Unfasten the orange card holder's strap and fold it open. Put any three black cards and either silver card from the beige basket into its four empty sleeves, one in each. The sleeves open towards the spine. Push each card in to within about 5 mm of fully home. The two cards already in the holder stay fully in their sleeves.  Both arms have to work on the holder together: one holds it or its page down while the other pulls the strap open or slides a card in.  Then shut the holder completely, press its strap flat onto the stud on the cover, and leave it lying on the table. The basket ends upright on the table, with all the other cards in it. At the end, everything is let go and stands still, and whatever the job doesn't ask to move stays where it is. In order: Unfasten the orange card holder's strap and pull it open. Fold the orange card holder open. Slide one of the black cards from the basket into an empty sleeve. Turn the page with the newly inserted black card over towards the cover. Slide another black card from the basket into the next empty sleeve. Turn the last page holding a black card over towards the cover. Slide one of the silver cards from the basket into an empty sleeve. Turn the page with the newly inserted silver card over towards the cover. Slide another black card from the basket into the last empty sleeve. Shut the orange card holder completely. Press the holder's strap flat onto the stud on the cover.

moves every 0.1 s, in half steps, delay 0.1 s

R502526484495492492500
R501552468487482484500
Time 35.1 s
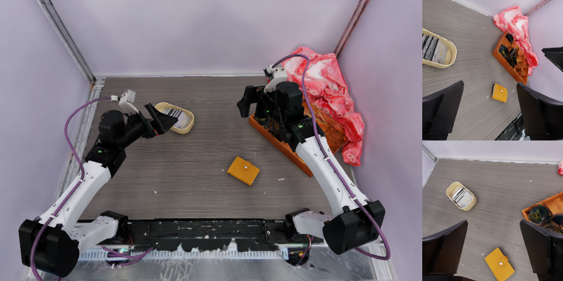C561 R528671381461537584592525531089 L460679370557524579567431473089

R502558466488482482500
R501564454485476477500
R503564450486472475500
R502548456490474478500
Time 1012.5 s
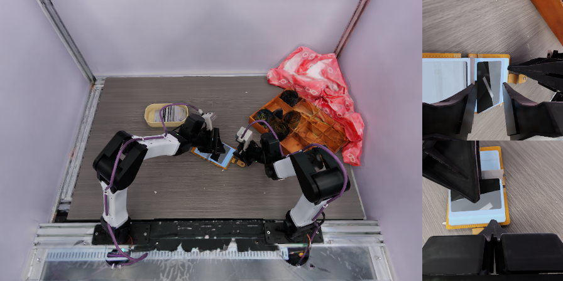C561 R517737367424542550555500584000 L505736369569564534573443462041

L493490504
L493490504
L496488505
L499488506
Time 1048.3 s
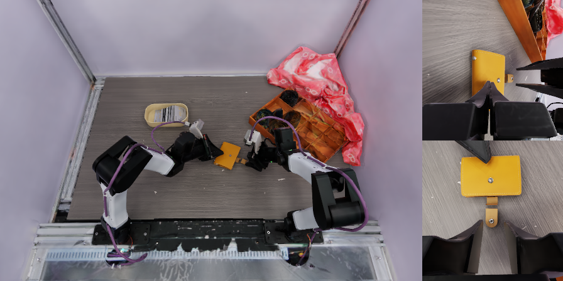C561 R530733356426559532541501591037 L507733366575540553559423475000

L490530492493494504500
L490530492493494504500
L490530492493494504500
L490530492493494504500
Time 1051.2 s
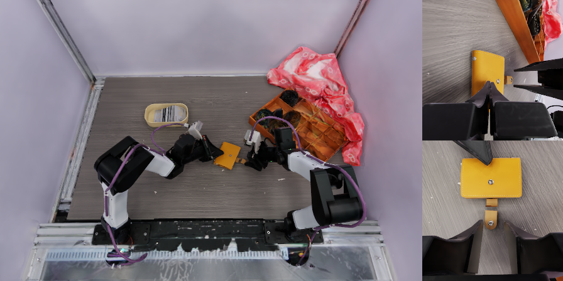C561 R529734357424557531539501592037 L507733366574538556557422476000

R500526488 L491524494494500509500
R501522490 L491526494494500509500
R502516492 L491526494494500509500
R502516492 L493526493494500509500
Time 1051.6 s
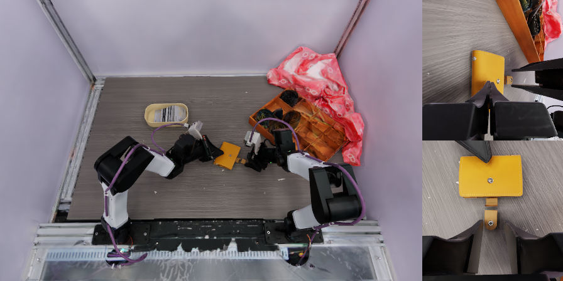C561 R529735357424557532540501592037 L507733366574538556557422476000

R501516490 L493524493494500509500
R501516487 L493524493494500509500
R501514490 L493524493494500509500
R498510494 L491526494494500509500
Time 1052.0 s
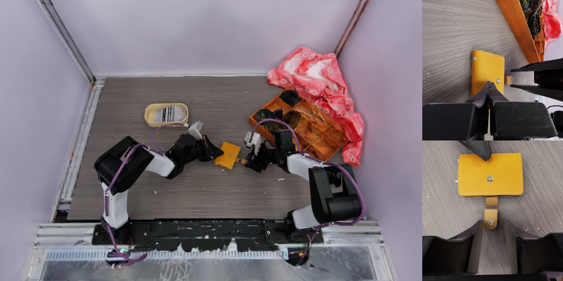C561 R530737356425558532541502591037 L507733366574538556557422476000

L493526493494500509500
L492526491494500509500
L491524494494500509500
L491524494494500509500
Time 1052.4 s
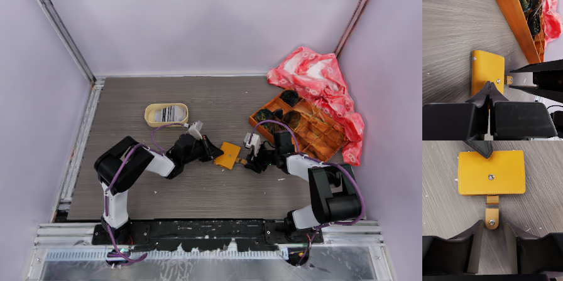C561 R530737356425558533541501591037 L507733366574538556557422476000

L493524493494500509500
R501500497500502500495 L493524493494500509500
R501500497500502500495 L491524494494500509500
R501500497500502500495 L491524494494500509500
R499496503501500502495 L491524494494500509500
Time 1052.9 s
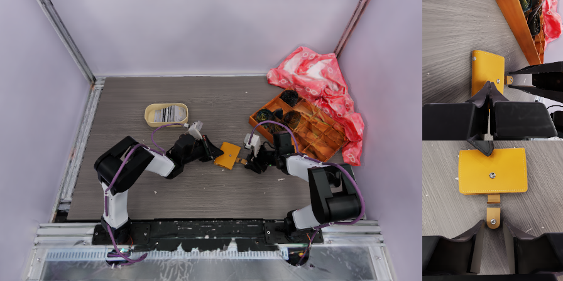C561 R530738355426559532541502591032 L507733366574538556557422476000

R500494504503500501495 L493526493494500509500
R499494503503500501495 L491524494494500509500
R499494503501500502495 L492526491494500509500
R499494503503500501495 L493524493494500509500
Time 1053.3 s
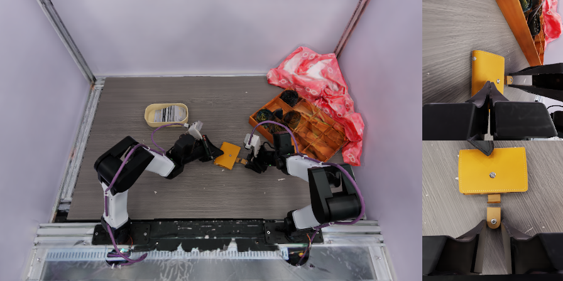C561 R530738355426558532541502591025 L507733366574538556557422476000

R499494503501500502495 L491524494494500509500
R499494503501500502495 L491524494494500509500
R499494503501500502495 L491524494494500509500
R498496501501500502495 L492526491494500509500
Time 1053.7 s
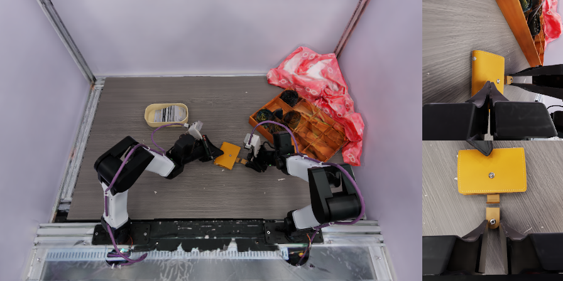C561 R530738356426558533541501591020 L507733366574538556557422476000

R497496499501498502495 L493524493494500509500
R497496499501498502495 L491524494494500509500
R497496499501498502509 L491524494494500509500
R497496499 L491524494494500509500
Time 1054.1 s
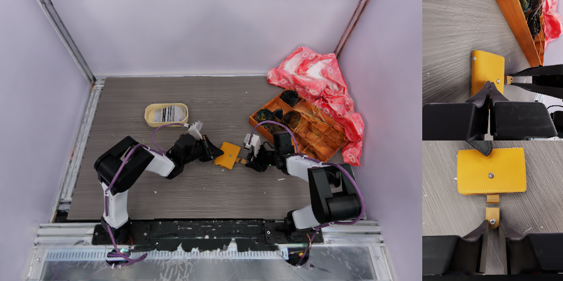C561 R530738356426558533541501591020 L507733366574538556557422476000

R497496499 L493524493494500509500
R497496499 L491524494494500509500
L492524491494500509500
R496488500 L493524493494500509500
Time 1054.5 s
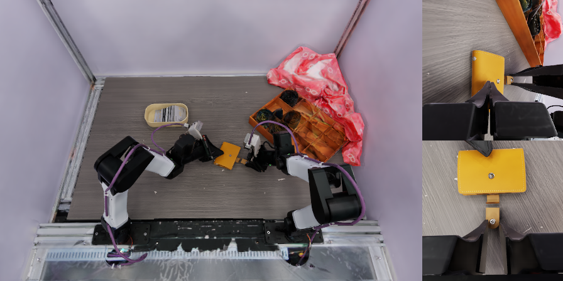C561 R530737356426558533541501591020 L507733366574538556557422476000

R494478502 L491524494494500509500
R491468504 L491524494494500509500
R486464504 L493524493494500509500
R481466508 L492526491494500509500
R479470509 L490524492494500509500
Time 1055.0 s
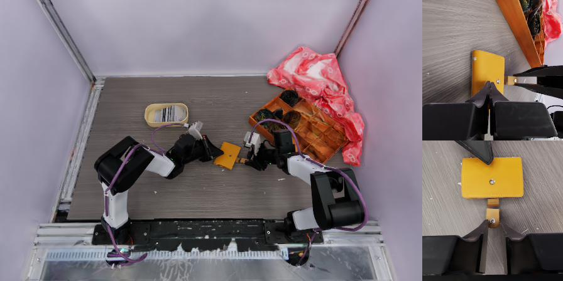C561 R528733356425557533540499592020 L507733366574538556557422476000

R478474510494502499500 L491524494494500509500
R476476511493504497500 L490524492494500509500
R473480513495504496500 L490524492494500509500
R471484514496504498500 L491524494494500509500
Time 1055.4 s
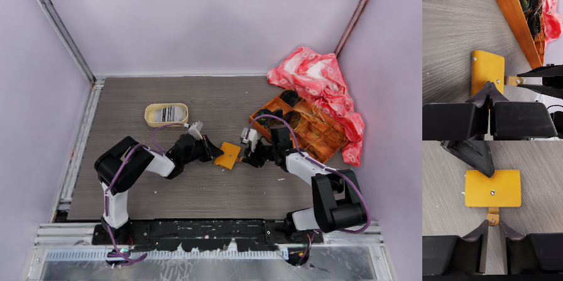C561 R525729358424557533540500592020 L507733366574538556558422476000

R469490515 L491524494494500509500
R469494518 L491524494494500509500
R475498516 L491524494494500509500
R473502517 L490524495494500509500
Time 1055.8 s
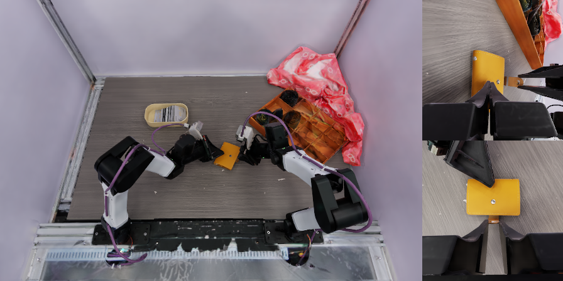C561 R521727359425557533540500591020 L507733366574538556558422476000

R475504516 L490524495494500509500
R473506517 L490524495494500509500
R473508517 L490524495494500509500
R475510516 L490524495494500509500
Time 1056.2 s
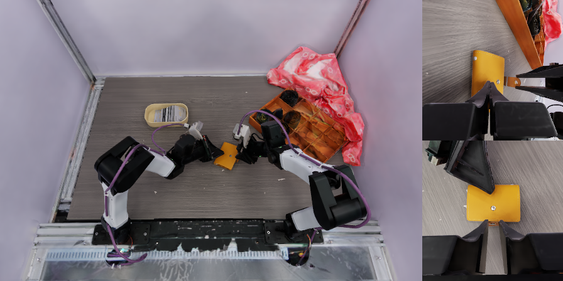C561 R519727360425557533541501591020 L507733366574538556558422476000

R475512516 L490524495494500509500
R477512515 L490524495494500509500
R482510512 L491524494494500509500
R486508511 L490524495494500509500
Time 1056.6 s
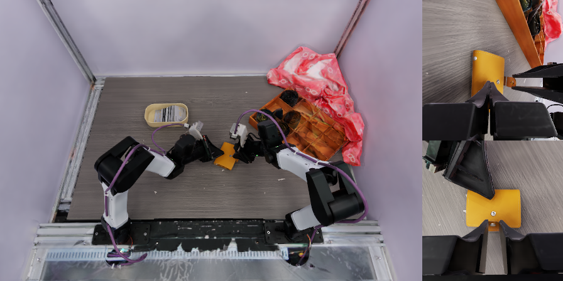C561 R517728361425557533541501591020 L507733366574538556558422476000

R489506509 L490524495494500509500
R489506509 L490524495494500509500
R489506509 L491524494494500509500
R489506509 L491524494494500509500
R491506508 L490524495494500509500
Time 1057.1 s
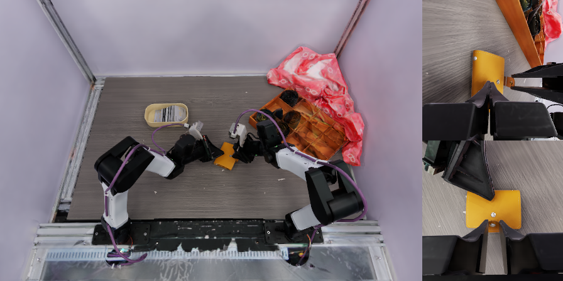C561 R516729361425558533541502591020 L507733366574538556558422476000

R494504506 L490524495494500509500
R499502506 L490524495494500509500
R500500504 L491522494494500509500
L491524494494500509500
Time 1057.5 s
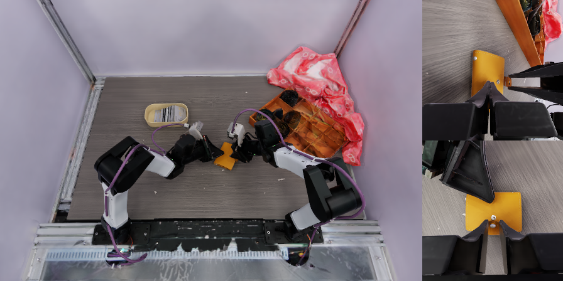C561 R515729362425558533541502591020 L507733366574538556558422476000

L490524495494500509500
L490524495494500509500
L490524495494500509500
L491524494494500509500
L491524494494502509500
L490524495494500509500
L490524495494500509500
R496502505 L490524495494500509500
R493504507 L490524495494500509500
R493504507 L491524494494500509500
R489506509 L491524494495500508500
R489508509 L490524495494500509500
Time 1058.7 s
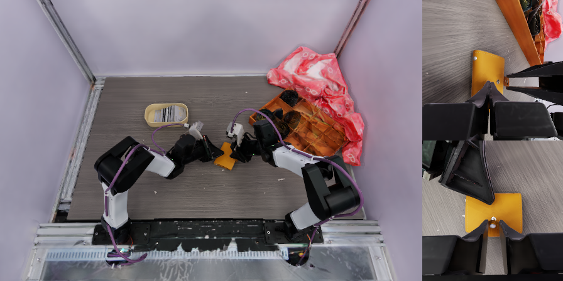C561 R514730362425558532541502591020 L507733366574538556558422476000

R488510510 L490524495494500509500
R488512510 L490524495494500509500
R491506508 L491524494494500509500
R495502508 L491524494494500509500
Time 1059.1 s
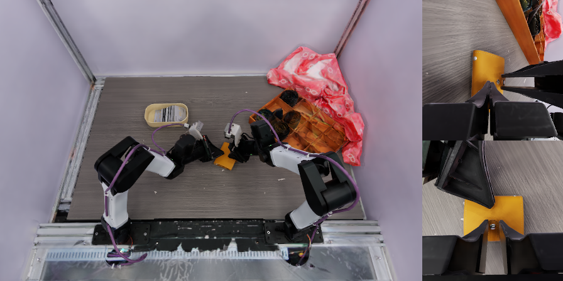C561 R512732363426559532541502591020 L507733366574538556558422476000

R499496506 L490524495494500509500
R500494504 L490524495494500509500
R500492504 L490524495494500509500
R500494504 L491524494494500509500
R500494504 L490524495494500509500
R500494504 L490524495494500509500
R500494504 L490524495494500509500
R500494504 L491524494494500509500
R500494504 L490524495494500509500
R500494504 L490524495494500509500
R499494503 L491524494494500509500
R499498503 L490524495494500509500
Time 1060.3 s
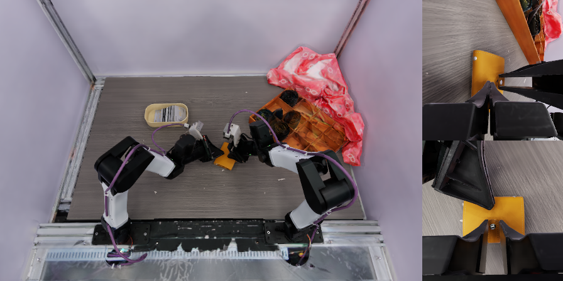C561 R512733363426559532541502591020 L507733366574538556558422476000

R498502504 L490524495494500509500
R498506504 L491524494494500509500
R498512504 L491524494494502509500
R498516504 L490524495494500509500
R498520504 L490524495494500509500
R499518503 L490524495494500509500
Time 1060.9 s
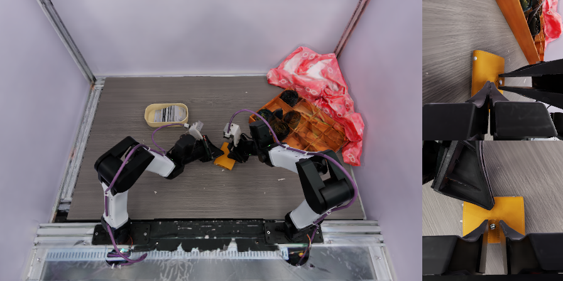C561 R512733363426559532542503591020 L507733366574538556558422477000

R499518503 L491524494494500509500
R499518503 L491524494494500509500
R499518503 L490524495494500509500
R499518503 L490524495494500509500
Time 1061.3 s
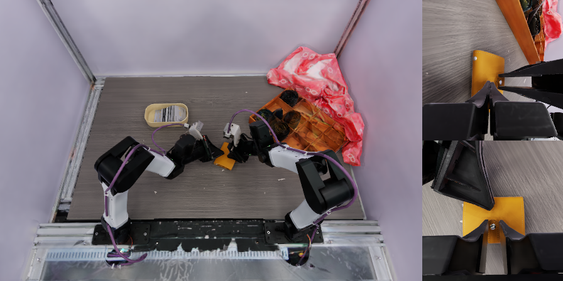C561 R512733363426558533542503591020 L507733366574538556558422477000

R499518503 L490524495494500509500
R499518503 L490524495494500509500
R499518503 L491524494494500509500
R499518503 L490524495494500509500
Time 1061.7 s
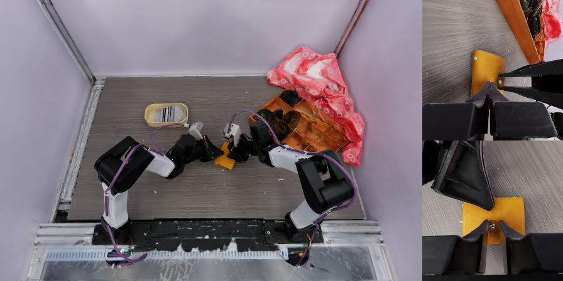C561 R512733363425558533542503591020 L507733366574538556558422477000

R501518502 L490524495494502509500
R501518502 L490524495494500509500
R501518502 L491524494494500509500
R501518502 L491524494494500509500
R501518502502498496514 L490524495494500509500
R501518502502498496514 L490524495494500509500
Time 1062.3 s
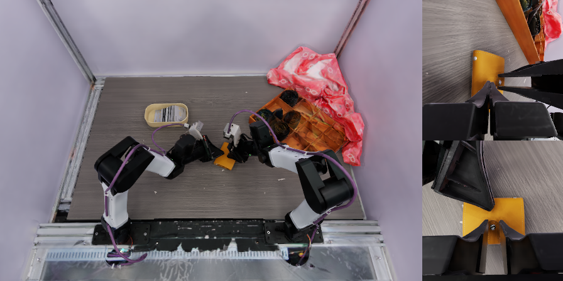C561 R511733364425557533542502591023 L507733366574538556558422477000

R503520498500500496510 L491524494495500508500
R507522486494498494500 L491522494494502506500
R507520481491498494500 L490524495494500509500
R509520480490498495500 L491524494494500509500
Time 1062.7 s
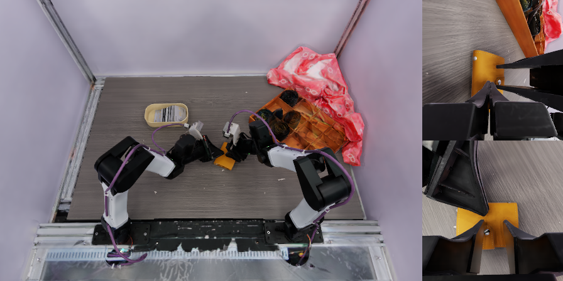C561 R511733366425555536542498591033 L507733366574538556558422477000

R509520480490500495500 L491524494495500508500
R507518481490500495500 L491524494494502509500
R509506480490500495500 L490524495494500509500
R509494480491500497500 L490524495494500509500
R509482480491500497500 L490524495494500509500
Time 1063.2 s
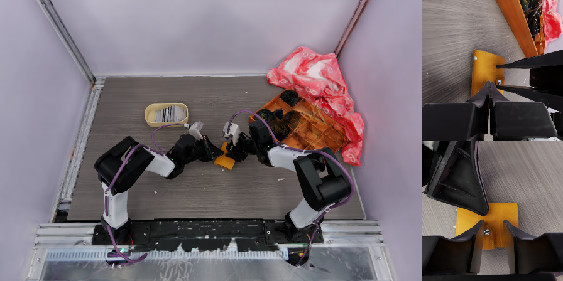C561 R511733366425555535541498591033 L507733366574538556558422477000

R508470483491500497500 L490524495494500509500
R505472490493500497500 L490524495494500509500
R502472499 L490524495494500509500
R498472508 L490524495494500509500
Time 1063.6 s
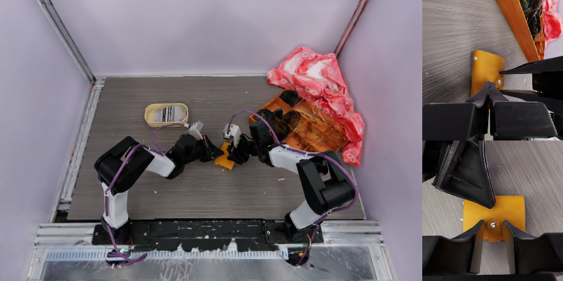C561 R512733362426560531541502591033 L507733366574538556558422477000

R497472509 L491524494494502509500
R495472510503502505500 L491524494495500508500
R495472510503502505500 L490524495494500509500
R496472512505502504500 L490524495494500509500
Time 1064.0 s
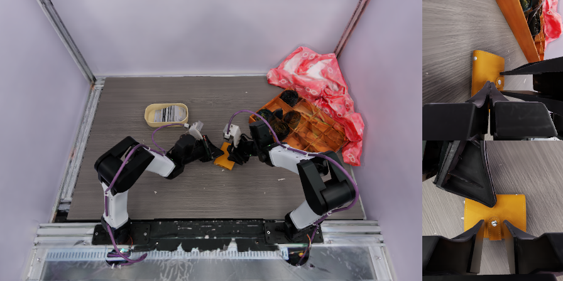C561 R513733362427561531540503591033 L507733366574538556558422477000

R495472515506502506500 L490524495494500509500
R494474516508502505500 L490524495494500509500
R494484513505502504500 L490524495494500509500
R495492508 L490524495494500509500
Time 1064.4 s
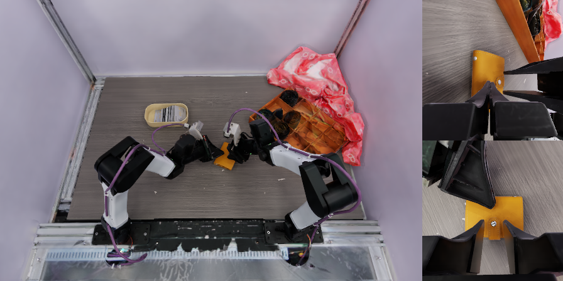C561 R512730363426559532541501591033 L507733366574538556558422477000

R499498506 L490524495495500508500
R499498506 L490524495494500509500
R499498506 L490524495494500509500
R498498504 L490524495495500508500
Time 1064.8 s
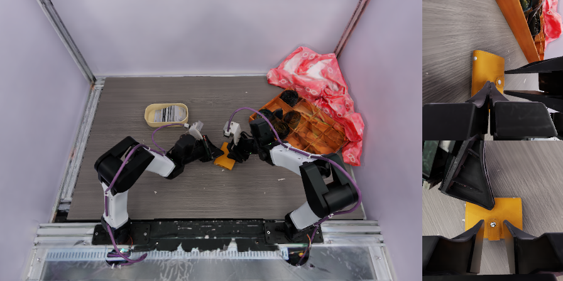C561 R512729363426559532541502591033 L507733366574538556558422477000

L490524495494500509500
L491524494494502509500
L490524495494500509500
L490524495494500509500
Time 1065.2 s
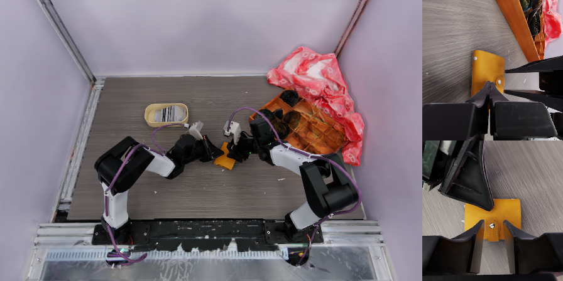C561 R512729364426558533541501591033 L507733366574538556558422477000

L490524495494500509500
R500502500500500500467 L491524494494502509500
R500502500500500500467 L490524495494500509500
R500502500500500500479 L490524495494500509500
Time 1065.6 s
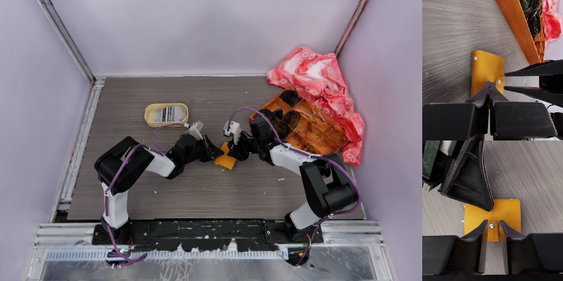C561 R512729364426558533541501591000 L507733366574538556558422477000

L491524494494502509500
R502504499 L490524495494500509500
R502504499 L491524494495500508500
R501504497 L491524494494502509500
R501504497 L490524495494500509500
R502508496 L490524495494500509500
R506510494 L490524495495500508500
R506514491 L491524494495502508500
R508518487 L490524495494500509500
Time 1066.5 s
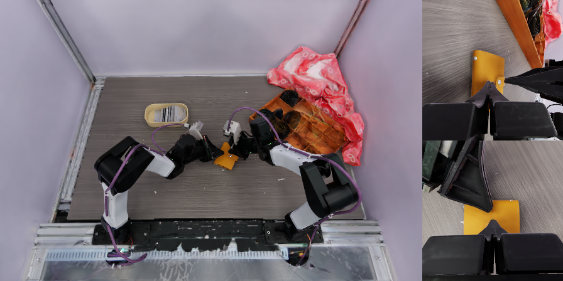C561 R512729364425558534541500591000 L507733366574538556558422477000

R507524486 L490524495494500509500
R508530483 L490524495494500509500
R508532483 L491524494494502509500
R507534486 L490524495494500509500
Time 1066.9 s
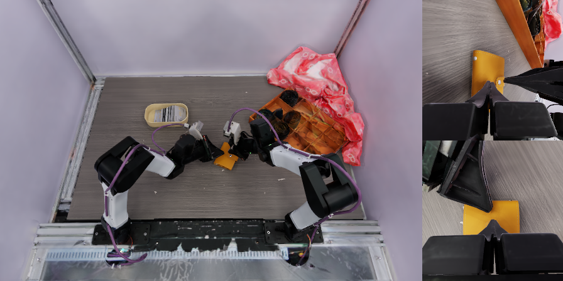C561 R512729364425557534541499591000 L507733366574538556558422477000

R507536486 L491524494494500509500
R507536486494498499500 L490522495495500508500
R507532486 L490524495494502509500
R507526486 L490524495494500509500
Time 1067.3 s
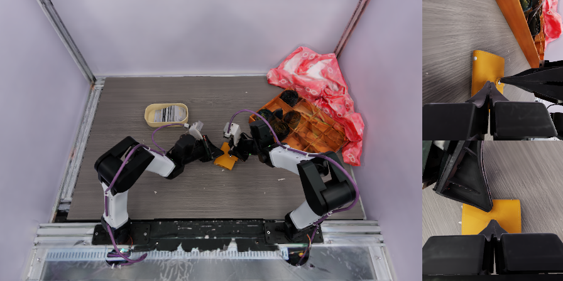C561 R512732364425557534541499591000 L507733366574538556558422477000

R507522486 L490524495494500509500
R507520486 L491524494494500509500
R509520485494498499500 L490524495494502509500
R508522483493498497500 L490524495494500509500
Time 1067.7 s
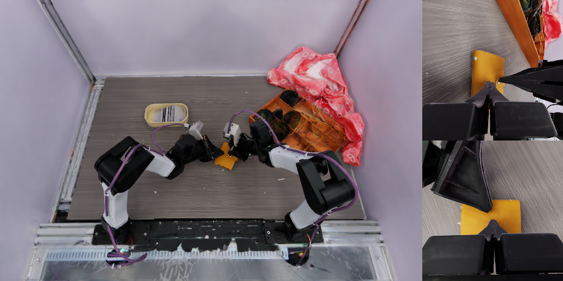C561 R512732364425557534541499591000 L507733366574538556558422477000

R507520486494498499500 L490524495494500509500
R507518486493500497500 L491524494494500509500
R507518486493500497500 L490524495494500509500
R507518486492500495500 L490524495494500509500
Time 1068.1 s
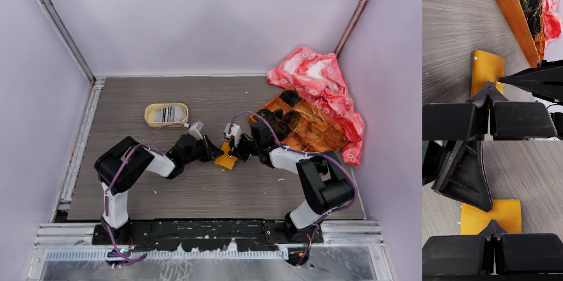C561 R512732364424555534541499591000 L507733366574538556558422477000

R507518486492500495500 L491524494494502509500
R506518487492500495500 L490524495494500509500
R506518487492500495500 L491524494494500509500
R506518487492502495500 L490524495495500508500
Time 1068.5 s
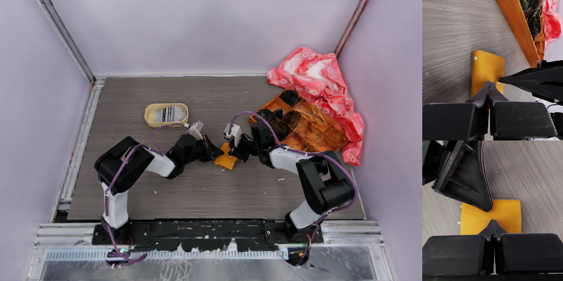C561 R512732364424555534540498592000 L507733366574538556558422477000

R506516487492502495500 L490524495494500509500
R507516488492502495500 L490524492494502509500
R505514490492502495500 L490524495494500509500
R505514490492502495500 L491524494495500508500
R505514490492502495500 L490524495495500508500
R505514490492502495500 L490524495494500509500
R505514490492502495500 L490524495494500509500
R505514490492502495500 L491524494494502509500
R505514490492502495500 L491524494494502509500
R505514490492502495500 L490524495494500509500
R505514490492502495500 L491524494495500508500
R505498492492502495500 L490524495494500509500
R503480493492502495500 L490524495494500509500
R501464497492502495500 L490524495494500509500
R499448498493502497500 L490524495494500509500
R517436494 L491524494495502508500
R532428494 L490524492494502509500
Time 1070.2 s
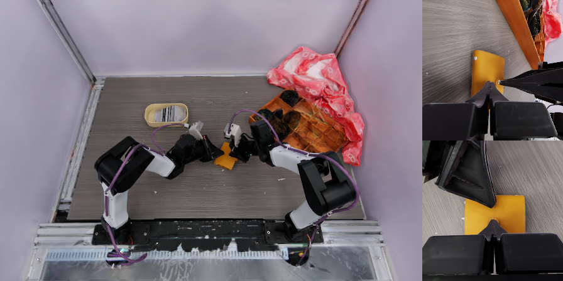C561 R513732361426561529540505591000 L507733366574538556558422477000

R538420497512502504500 L490524495494500509500
R524422511517500508500 L490524495494500509500
R513426508520496509500 L490524495495500508500
R507436507518494510500 L491524494494502509500
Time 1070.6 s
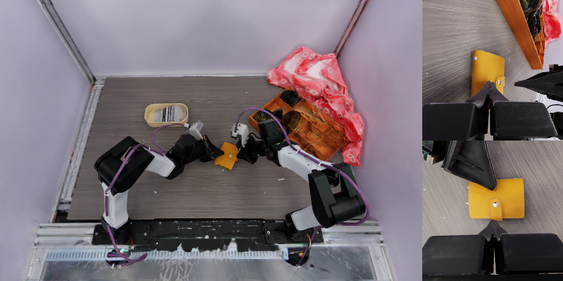C561 R520728358429564530543507590000 L507733366574538556558422477000

R509436511518494510500 L491524494494502509500
R506432513521494510500 L490524495494500509500
R503434515521494510500 L490524495494500509500
R499436517521494510500 L490524495494502509500
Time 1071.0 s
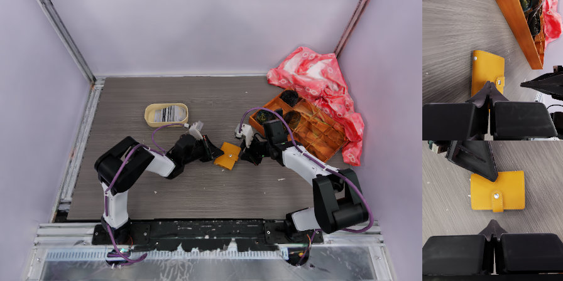C561 R524727355429565528543508590000 L507733366574538556558422477000

R500434519521494510500 L491524494495502508500
R499434520524496511500 L491524494494500509500
R498432523524496511500 L491524494494500509500
R491434527525496513500 L490524495494500509500
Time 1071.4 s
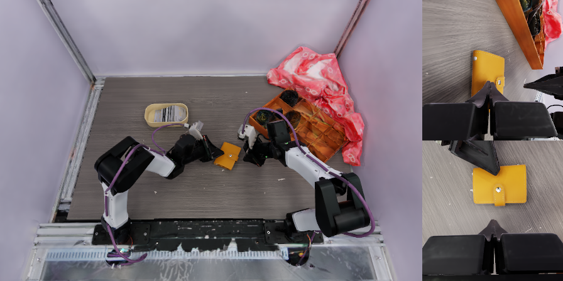C561 R526725354429565528543509590000 L507733366574538556558422477000

R489440526524496511500 L490524495494500509500
R485444529524496511500 L490524495494500509500
R485444529524496511500 L490524495494500509500
R486442530524496511500 L490524495494500509500
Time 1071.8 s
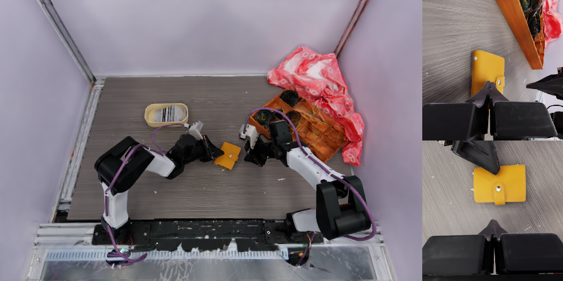C561 R527725353429565528543509590000 L507733366574538556558422477000

R486442530524496511500 L491524494494502509500
R486446530523496509500 L490524495494500509500
R488456529519498507500 L490524495494500509500
R491468527515498505500 L491524494495500508500
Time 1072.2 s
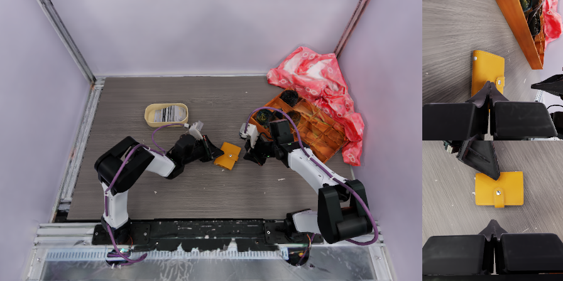C561 R525720355426560530541504591000 L507733366574538556558422477000

R495482518508500502500 L490524495494500509500
R500494507 L490524495494502509500
L490524495494500509500
L490524492494502509500
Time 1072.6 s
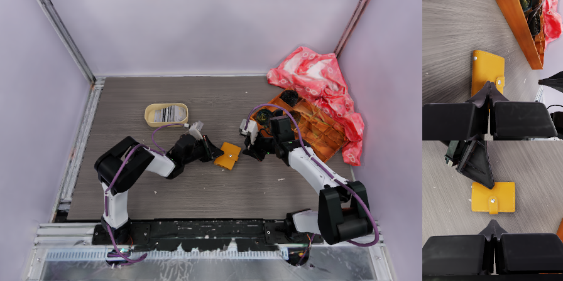C561 R524718358425558533541501591000 L507733366574538556558422477000

L490524495495500508500
L490524495494500509500
L490524495494500509500
L490524495495500508500
L491524494494502509500
L491524494494502509500
L490524495494500509500
L490524495495500508500
L491502494495500508500
L492480495494502509500
L495460496494500509500
L495442496494502506500
L498442497
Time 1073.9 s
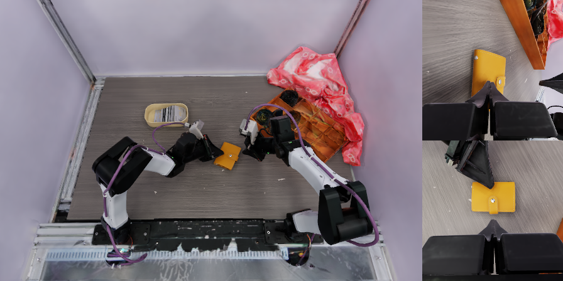C561 R524718357425558532541501591000 L506733365571545554562424481000

L502444499504502495500
L509444506508504490500
L510444508510502489500
L513442508511504488500
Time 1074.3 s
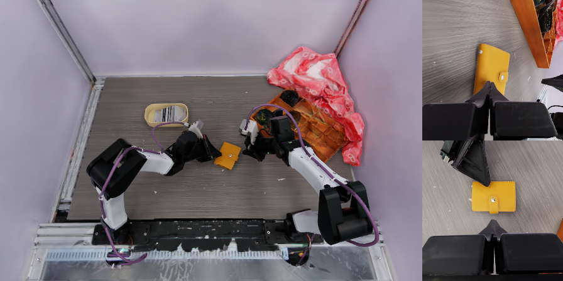C561 R525718357425558532541502591000 L505733364569549553565426483000

L513442508511504488500
L513444508511502488500
L513446513513502487500
L517446515514502484500
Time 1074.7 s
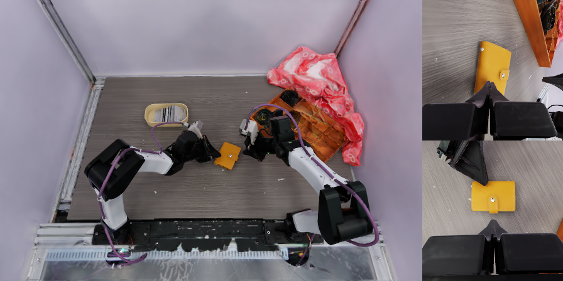C561 R525718357426558533541501591000 L504733364569550552566427484000

L517452515512502485500
L516462514511502488500
L513468513510502489500
L512474511508502490500
